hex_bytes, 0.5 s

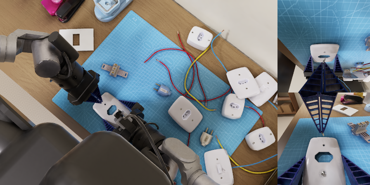R -91 1117 134, -69 45 57, 64 0 77, 84. L -133 1071 164, 40 86 -30, 60 0 80, 5. Camera 1127, 0 98 18, 100 0 0

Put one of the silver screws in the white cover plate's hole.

8008008008008008005659D98F75C08019DE8C0FFF
